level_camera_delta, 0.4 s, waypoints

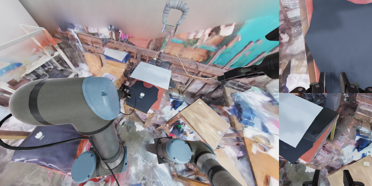R 390 221 245, -4 88 48, 99 -2 11, 39. L -71 722 463, 33 79 52, 84 1 -54, 28. Camera 747, 6 83 56, 100 -7 0

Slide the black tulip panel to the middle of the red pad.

R501499500500500500501 L478500483500500500499
